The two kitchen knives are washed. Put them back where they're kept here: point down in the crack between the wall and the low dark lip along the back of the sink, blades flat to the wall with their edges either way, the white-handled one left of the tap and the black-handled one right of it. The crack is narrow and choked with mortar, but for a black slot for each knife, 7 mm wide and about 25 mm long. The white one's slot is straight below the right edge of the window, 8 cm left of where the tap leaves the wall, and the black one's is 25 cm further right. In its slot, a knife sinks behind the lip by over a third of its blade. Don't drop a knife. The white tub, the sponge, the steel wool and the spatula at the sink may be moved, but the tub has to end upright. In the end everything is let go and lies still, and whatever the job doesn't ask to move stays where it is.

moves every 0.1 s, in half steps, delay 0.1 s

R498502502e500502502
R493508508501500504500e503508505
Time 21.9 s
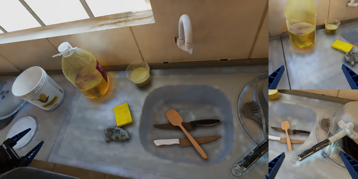C553 R554632265484558580598501518101e531609157 L355631306557526578581499442101e350642206

R487514515500498510500e509516512
R479522525501496514500e515526521
R473528535500494516500e519532529
R462534541498492521500e522538536
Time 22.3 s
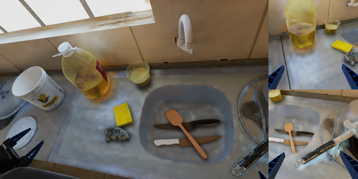C553 R551636269479556580598509520101e533613160 L355631306557526578581499442101e350642206

R452538550499490523500e524542544
R439540557497488525500e526546552
R428542561495486526500e528548559
R418542565493482524500e528546570
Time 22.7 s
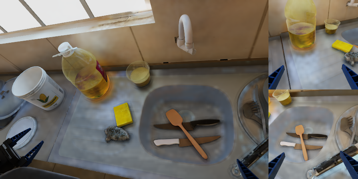C553 R540644278464553577593526525101e537621169 L355631306557526578581499442101e350642206

R408542566491480523500e530544577
R397540564488476521500e527540586
R388540560485474518500e527536592
R385538556484474512500e526528597
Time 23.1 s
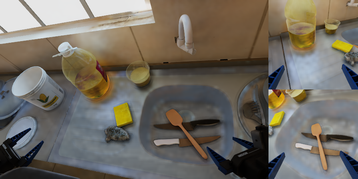C553 R521653291446552566584543535101e543629184 L355631306557526578581499442101e350642206

R384536548481472508500e523520602
R387538537480470502500e519512604
R394540530480470494500e517504605
R402542522479472488500e513494604
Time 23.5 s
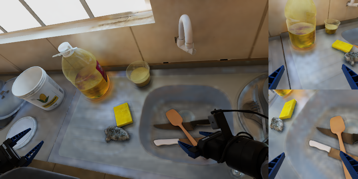C553 R499662299433557547574552543101e547633204 L355631306557526578581499442101e350642206

R415542515480474484500e510486602
R432546509481476478500e507478597
R452548505482480473500e504472593
R470546503485482469500e503466585
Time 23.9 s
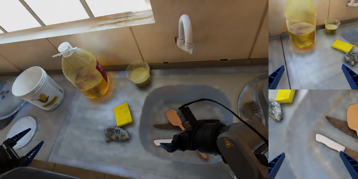C553 R483671301435571526573550547101e548630224 L355631306557526578581499442101e350642206

R489546505488484466500e499460580
R506544507490488463500e498456574
R521540510491492461500e497454568
R534532513496494462500e497452560
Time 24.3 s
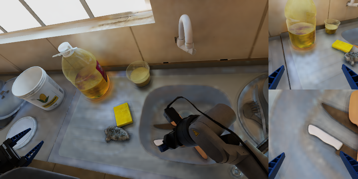C553 R481681302452587513579536549101e548623239 L355631306557526578581499442101e350642206

R543526517498498464500e497452550
R551520519498500466500e495456544
R554514521501500467500e494458538
R554508521502502471500e495462532
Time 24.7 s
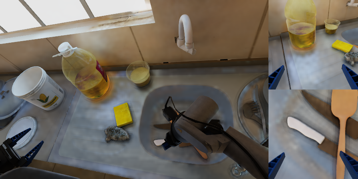C553 R489686305475596511585517549101e547614249 L355631306557526578581499442101e350642206

R547504518503502475500e495468526
R541500518502502479500e496474519
R532500513501502485500e497480513
R521498510502502491500e499488506
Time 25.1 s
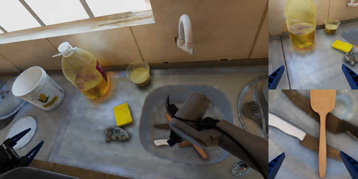C553 R497687308489599512587504549101e547609253 L355631306557526578581499442101e350642206

R511500504e500494502
R504500501
hold
hold
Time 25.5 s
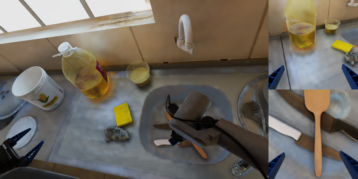C553 R500688309493599512588500548101e546607254 L355631306557526578581499442101e350642206

hold
R502508508500500500460
R501520512500500500460
R499526515500500500460
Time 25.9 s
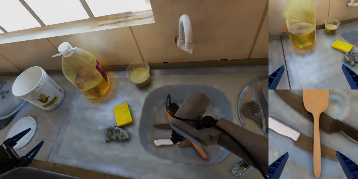C553 R500688310493599513588500548078e546607254 L355631306557526578581499442101e350642206

R499528513500500500465e491496514
R500520508498500500477e494488511
R502518508498500498490
R501522514
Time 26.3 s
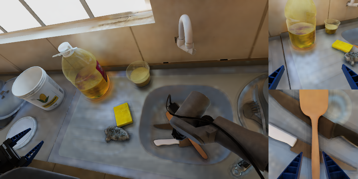C553 R500693312493599513588500548035e544608256 L355631306557526578581499442101e350642206

R499526515
R499526515
R499520506
R497522503
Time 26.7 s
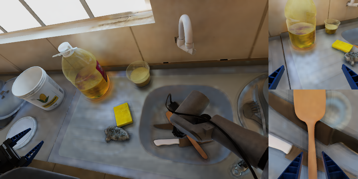C553 R500697315494599513588500548034e542610258 L355631306557526578581499442101e350642206

R496528501
R496532499e493508504
R498530498e493506504
R498524500
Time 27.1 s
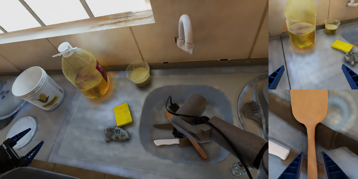C553 R500702316494599513588500548034e541611259 L355631306557526578581499442101e350642206

R496514501500500502467
R498508498500500500467
R500504498500500500480
R500504498500500500485
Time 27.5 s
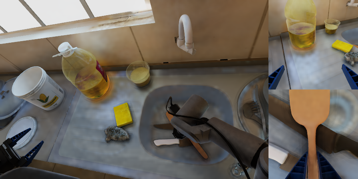C553 R500704316493599513588500547016e540612259 L355631306557526578581499442101e350642206

R499486506500490500485
R501466514502482498485
R506452525503480497490
R504450526506480499490
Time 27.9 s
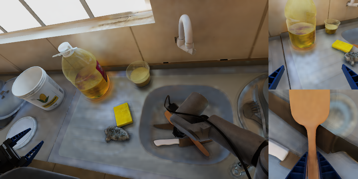C553 R500701318493599513583499555016e540611260 L355631306557526578581499442101e350642206

R502470516504490499490
R501488506
hold
hold
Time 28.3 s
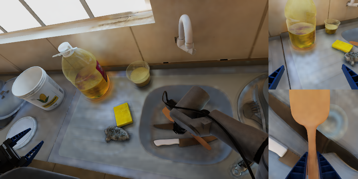C553 R501696320493599514580497560016e540608261 L355631306557526578581499442101e350642206

R500498508500492500490
R502496516502482498490
R501496522503480497490
R499496523503480497490
R501498522503482497490
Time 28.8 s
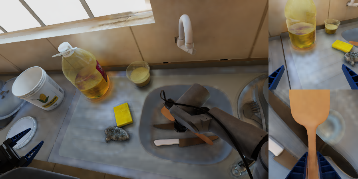C553 R501695323493599515571495570016e539607262 L355631306557526578581499442101e350642206

R499500523503482497490
R500502520502480498490
R498500521502480500490
R501502522504482499490
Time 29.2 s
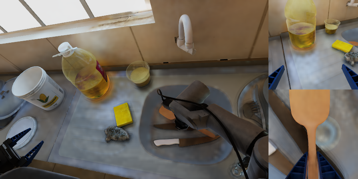C553 R502695327493599515560492579016e537607264 L355631306557526578581499442101e350642206

R501504522503482497490
R500506520503480497490
R498506521503480497490
R500508520503480497490
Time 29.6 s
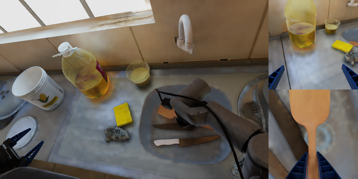C553 R503696331493598517549489586016e535608265 L355631306557526578581499442101e350642206

R499510523503480497490
R501512522502482498490
R500510520502482498490
R501512522503480497490
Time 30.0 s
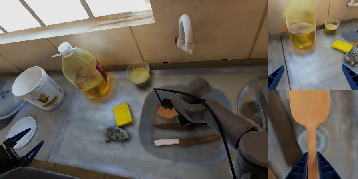C553 R503698336492598518534486593016e532609267 L355631306557526578581499442101e350642206

R499516525503478497490
R499520525503478497490
R500514516502486500490
R501514514502486500490
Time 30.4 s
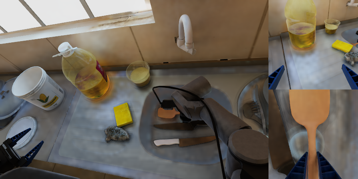C553 R504701340492598519520483597016e528611269 L355631306557526578581499442101e350642206

R500518518503482497490
R498516517502486500490
R499514513500490500490
R501512512502490500490
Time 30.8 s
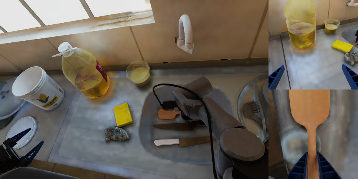C553 R504704343491598519508482598016e525612270 L355631306557526578581499442101e350642206

R496506509502494500515
R497504503500498500515
R502492498500500500522
R503480495498500500512
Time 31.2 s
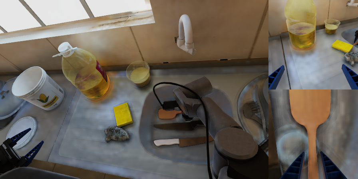C553 R504705345491598519504481598031e523613271 L355631306557526578581499442101e350642206

R517470484495498497516
R523464476493496495511
R525472476493496495516
R520482481495496497512
